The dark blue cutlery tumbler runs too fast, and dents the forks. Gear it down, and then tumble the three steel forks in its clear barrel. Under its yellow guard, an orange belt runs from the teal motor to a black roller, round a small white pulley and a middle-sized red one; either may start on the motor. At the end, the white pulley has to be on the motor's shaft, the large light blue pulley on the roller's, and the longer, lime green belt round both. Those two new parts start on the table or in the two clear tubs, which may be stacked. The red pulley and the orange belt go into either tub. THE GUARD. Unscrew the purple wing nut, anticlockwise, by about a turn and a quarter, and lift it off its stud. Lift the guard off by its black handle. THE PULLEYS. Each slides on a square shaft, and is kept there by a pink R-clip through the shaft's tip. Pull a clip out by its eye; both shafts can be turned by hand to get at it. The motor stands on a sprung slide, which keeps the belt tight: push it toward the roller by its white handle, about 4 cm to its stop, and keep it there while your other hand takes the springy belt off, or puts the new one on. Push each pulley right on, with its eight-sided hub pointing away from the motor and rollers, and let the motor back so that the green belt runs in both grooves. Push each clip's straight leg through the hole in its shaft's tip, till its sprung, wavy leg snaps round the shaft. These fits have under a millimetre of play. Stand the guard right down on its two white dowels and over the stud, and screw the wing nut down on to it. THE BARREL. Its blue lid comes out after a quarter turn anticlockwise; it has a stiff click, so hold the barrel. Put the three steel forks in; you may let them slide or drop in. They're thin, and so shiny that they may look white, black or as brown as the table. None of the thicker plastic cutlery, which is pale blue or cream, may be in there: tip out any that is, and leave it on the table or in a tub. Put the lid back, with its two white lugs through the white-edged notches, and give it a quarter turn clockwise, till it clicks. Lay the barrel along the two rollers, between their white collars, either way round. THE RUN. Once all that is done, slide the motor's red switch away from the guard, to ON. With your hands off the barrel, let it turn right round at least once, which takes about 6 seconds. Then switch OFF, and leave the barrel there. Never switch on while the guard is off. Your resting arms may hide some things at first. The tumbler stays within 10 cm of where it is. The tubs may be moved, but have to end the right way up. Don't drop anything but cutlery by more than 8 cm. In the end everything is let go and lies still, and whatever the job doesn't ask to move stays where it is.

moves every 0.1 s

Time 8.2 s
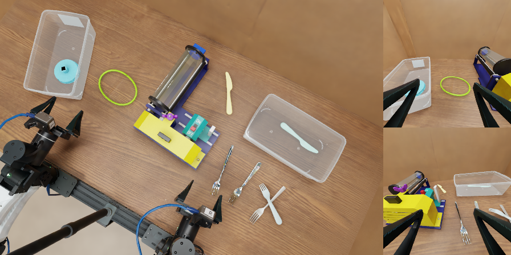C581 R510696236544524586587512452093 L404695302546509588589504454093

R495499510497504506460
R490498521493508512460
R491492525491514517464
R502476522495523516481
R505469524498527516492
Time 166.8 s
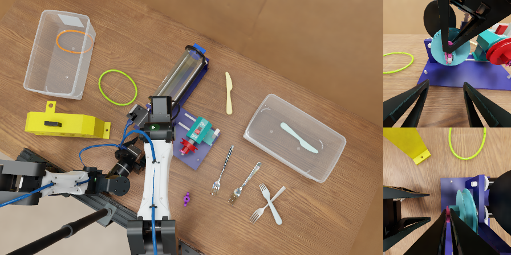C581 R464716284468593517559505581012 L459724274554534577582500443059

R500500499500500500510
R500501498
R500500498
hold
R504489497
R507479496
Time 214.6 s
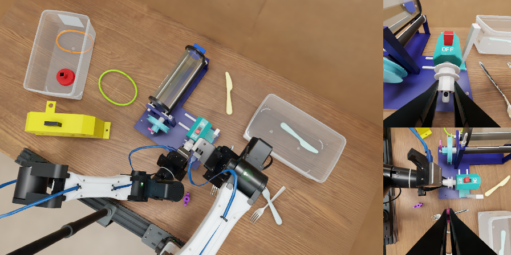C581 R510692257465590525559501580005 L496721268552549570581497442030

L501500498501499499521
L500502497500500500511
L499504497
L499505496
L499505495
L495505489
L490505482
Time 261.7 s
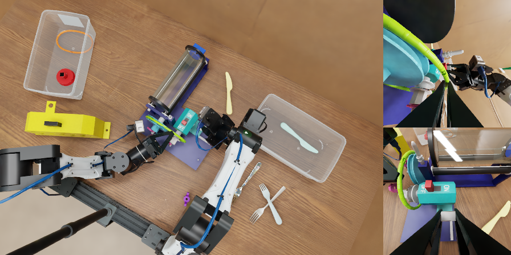C581 R507713289441568542559501581022 L485706280582510556523404484006

R486500510
R486500510
R487500510
R487500510
R486500510
R486500510
R486500510
R486500510 L500500502
R486500510 L500500505
R487500510 L501500505
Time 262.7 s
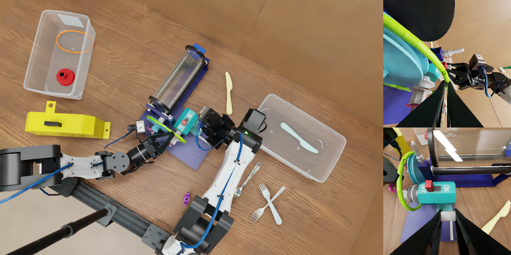C581 R507713289441568542559501581022 L485706280583510555522404484006

R486500510 L501500505
R487500510 L500500505
R486500510 L499500505
R486500510 L499500505
R486500510 L499500505
R487500510 L499500505
R486500510 L499500505
R486500510 L499499504
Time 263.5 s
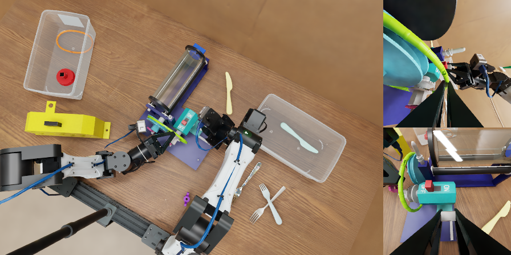C581 R507713289441568542559501581022 L486706280583511554523404484006

R486500510 L499499504
R486500510 L499498503
R486500510 L499498503
R486500510 L499498503
R486500510 L499498502
R486500510 L500498502
R486500510 L500498502
R487500510 L498499501
R487500510 L496499501
R486500510 L494499501
R486500510 L492500500
R486500510 L490500500
R486500510 L488501500
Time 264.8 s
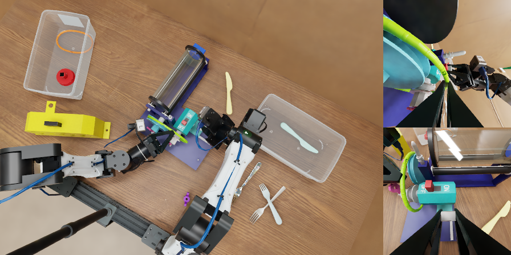C581 R507713289441568542559501581022 L485706281583510555522404484006

R486500510 L490501499
R486500510 L492500497
R486500510 L492500493
R486500510 L491500490
R487500510 L491501490
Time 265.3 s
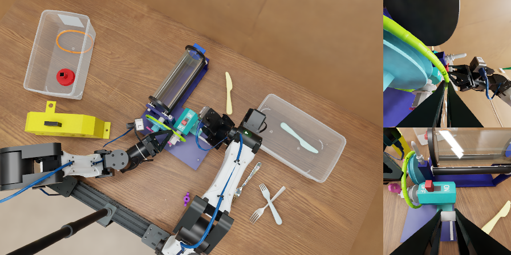C581 R507713289441568542559501581022 L484707282583510555522404484006

R486500510 L491500489
R486500510 L490499488
R487500510 L489499486
R486500510 L489497485
R486500510 L491496486
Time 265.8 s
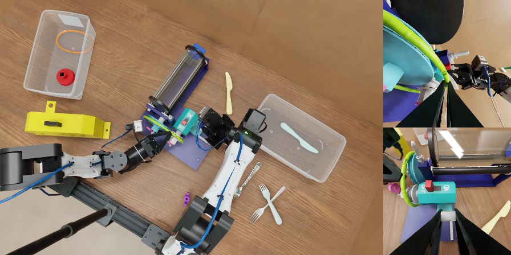C581 R507713289441568542559501581022 L483708280583511555523404484006

R487500510 L492495489
R486500510 L492495490
R486500510 L492496490
R486500510 L493496490
R486500510 L495496493
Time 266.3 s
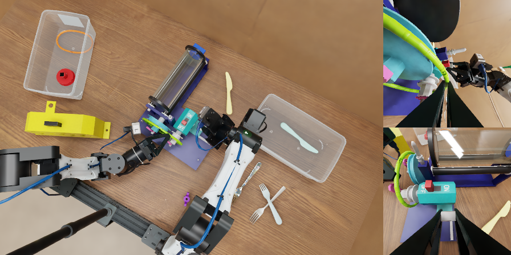C581 R507713289441569542559501581022 L481707278583511554523404484006

R486500510 L497498497
R486500510 L498499499
R486500510
R486500510
R486500510
R486500510
R486500510 L500500502
R486500510 L501500505
R486500510 L502500506
R486500510 L503500507
R487500510 L504499507
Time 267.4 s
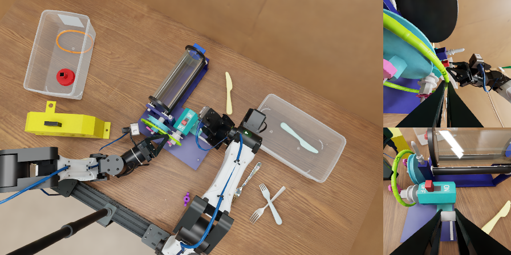C581 R507713289441569542559501581022 L481707278583510555523404484006

R486500510 L505499509
R486500510 L506499509
R486500510 L508499509
R486500510 L510499507
R486500510 L511498506
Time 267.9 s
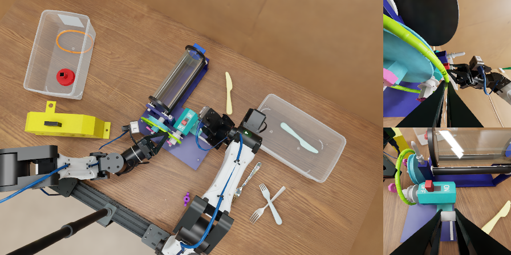C581 R507713289441569542559501581022 L481706280582510556523404484006

R486500510 L512499503
R486500510 L513500501
R486500510 L513501500
R487500510 L513502500
R486500510 L511504501
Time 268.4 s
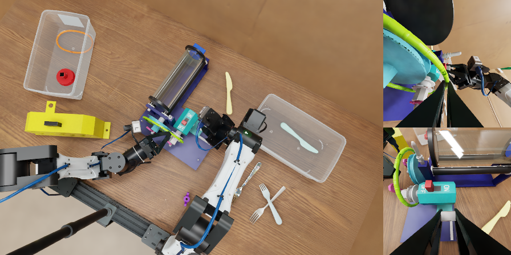C581 R507713289441569542559501581022 L482705280583509556521404484006

R486500510 L510505500
R486500510 L509506500
R486500510 L509506500
R486500510 L509506500
R486500510 L509506500
R487500510 L507506500
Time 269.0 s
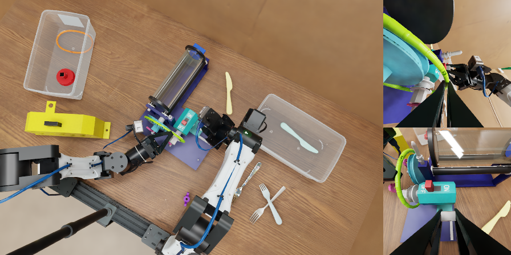C581 R507713289441569542559501581022 L484705280582509556522404484006

R486500510 L504504500
R486500510 L502502500
R486500510
R486500510
R487500510
R486500510
R487500510 L499501500
R487500510 L497501500
R486500510 L495501499
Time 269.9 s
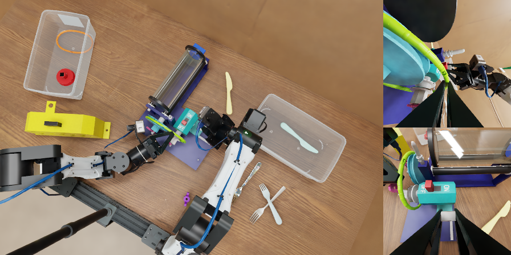C581 R507713289441569542559501581022 L485706280583510555522404484006

R486500510 L493501499
R486500510 L492502499
R486500510 L490502499
R486500510 L490503499
R486500510 L491503499
R486500510 L491501497
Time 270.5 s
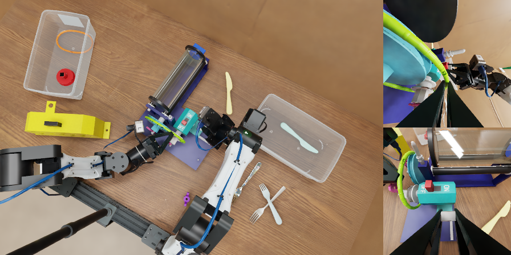C581 R507713289441569542559501581022 L484706280583510555522404484006

R486500510 L490501495
R486500510 L488501494
R486500510 L488500493
R486500510 L489499495
R486500510 L491498496
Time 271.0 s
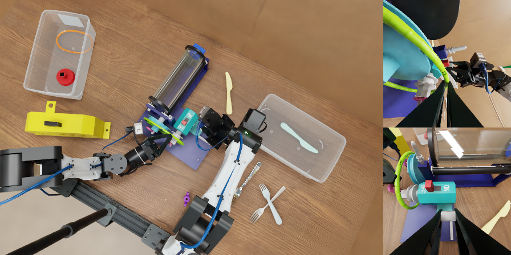C581 R507713289441569542559501581022 L483707278583510554523404484006

R486500510 L491498497
R486500510 L491498498
R486500510 L491498499
R486500510 L491497499
R486500510 L493497500
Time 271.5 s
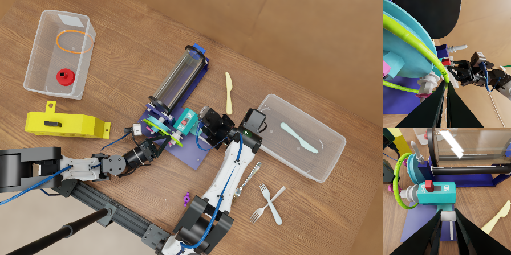C581 R507713289441569542559501581022 L482708277584511554523404484006

R486500510 L496496501
R486500510 L498496501
R486500510 L499497501
R486500510 L499498500
R486500510
